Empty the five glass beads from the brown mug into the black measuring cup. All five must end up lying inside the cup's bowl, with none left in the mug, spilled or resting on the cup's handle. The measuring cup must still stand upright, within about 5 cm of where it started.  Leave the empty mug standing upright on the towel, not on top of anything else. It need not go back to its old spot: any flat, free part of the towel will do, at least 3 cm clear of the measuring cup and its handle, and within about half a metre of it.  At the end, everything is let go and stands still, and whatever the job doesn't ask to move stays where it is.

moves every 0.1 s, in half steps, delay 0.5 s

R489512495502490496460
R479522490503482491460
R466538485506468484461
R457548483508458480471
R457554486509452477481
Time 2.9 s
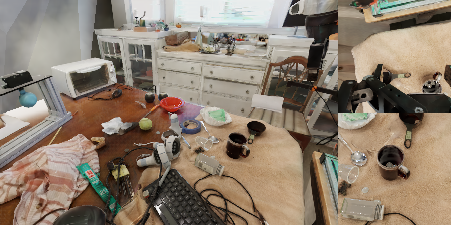C532 R610543364527596495432515428088e678469284

R456556488509448474490
R457556490509448474500
R458554492509448474500
R458552492509448474500
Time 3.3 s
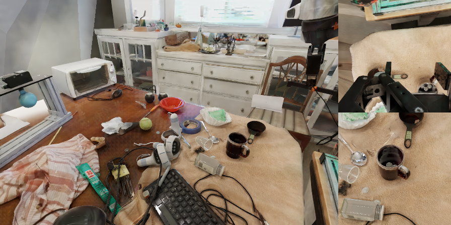C532 R607546361531595498440518422061e677468285

R459550493509448474500
R461548495509448474500
R461548495509448474500
R461548495508448476500
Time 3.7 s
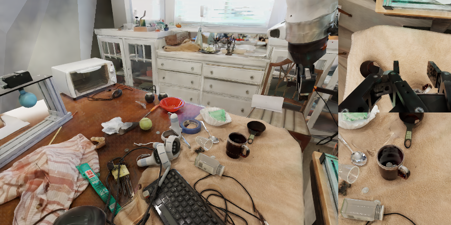C532 R600555357541591510463527411046e673465290

R461548495508448476500
R462548497509448477500
R463546496509448477500
R466546496508446476500
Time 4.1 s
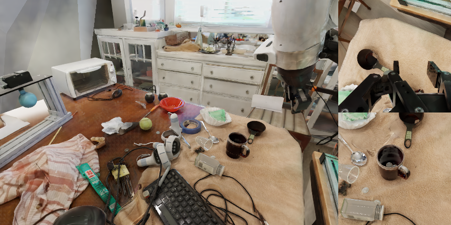C532 R594563354547584525490534406046e666463294

R466544496508446476500
R466544496508448476500
R466544496508448476500
R469544497508448476500
